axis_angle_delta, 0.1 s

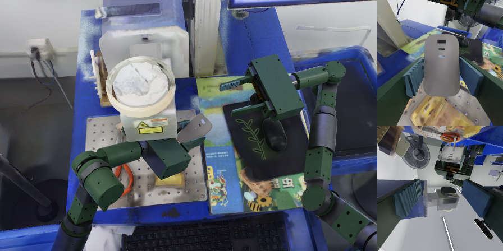R 504 -98 163, -23 97 4, -97 -23 -10, 66. L 455 -1 105, 43 -74 -51, -85 -53 4, 52. Camera 60 47 839, 49 -5 -87, -10 -99 0

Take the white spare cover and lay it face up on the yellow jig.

right position: 0.1 -0.2 0.2; rotation: 0.79 -0.28 0.54 0.4; gripper: 6.6
left position: -1.2 1.0 -1.6; rotation: 0.36 0.36 0.86 21.4; gripper: 4.0
